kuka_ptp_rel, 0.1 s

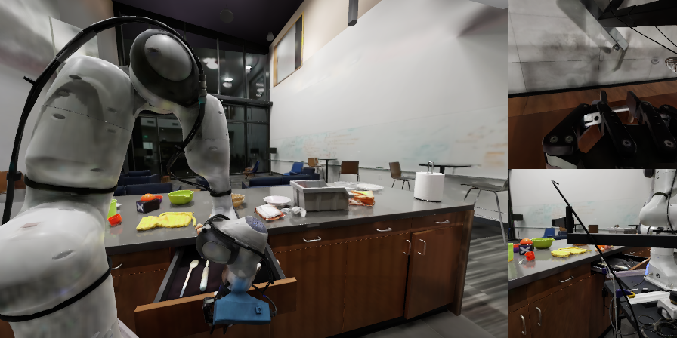R joints -23 17 -5 -160 37 157 -105, 240 -119 -102, -13 31 -94, -62 72 32, 35. Camera -78 -401 409, 89 44 -11, 45 -90 -1

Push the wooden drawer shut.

PTP_REL {A1 -0.23, A2 0.60, A3 2.52, A4 1.25, A5 2.79, A6 -0.01, A7 -0.79}
GRIP(34.4)
